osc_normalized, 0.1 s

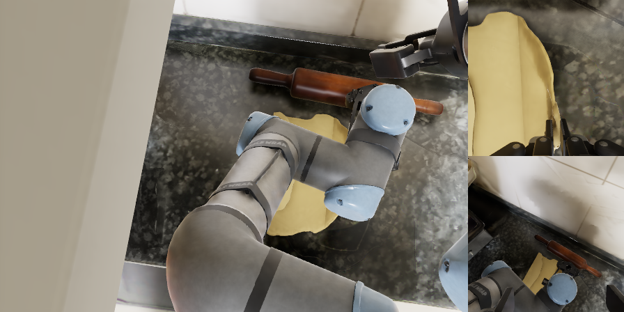R 378 -317 618, 48 -1 -88, -2 -100 0, 88. L 389 -344 58, 0 0 -100, -50 -86 0, 10. Camera 118 12 1336, 29 -12 -95, -39 -92 0

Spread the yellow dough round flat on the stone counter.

[0.000, 0.000, 0.000, 0.000, 0.000, 0.000, -1.00, -0.002, 0.000, -0.005, 0.000, 0.000, 0.000, 0.79]
